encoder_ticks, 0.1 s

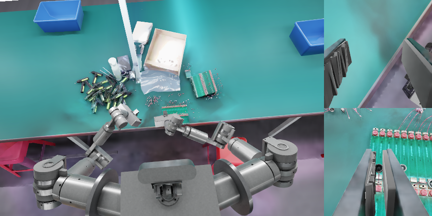R joints 139 -92 -144 -70 -7 85 58, 529 -29 65, 75 5 -66, 9 -100 2, 6. L joints 51 86 -54 -95 -23 105 -5, 482 162 125, 24 -35 -91, -82 -58 1, 42. Camera -105 10 1381, 46 -2 -89, -8 -100 -2
3634,1007,404,1250,1965,3016,2707,6,2627,3032,1439,962,1783,3241,1996,42

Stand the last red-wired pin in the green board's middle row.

3626,1004,413,1255,1954,3008,2702,4,2627,3032,1439,962,1783,3241,1996,42
